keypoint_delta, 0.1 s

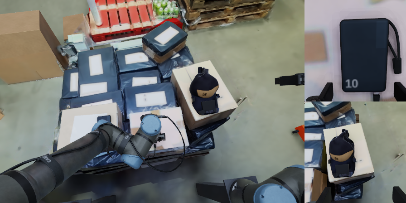R 453 462 298, -6 87 49, 99 1 11, 87. L -9 878 188, -1 100 5, 100 1 5, 87. Camera 1161, 0 90 43, 100 0 0

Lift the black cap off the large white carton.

L488473509519494500510506510
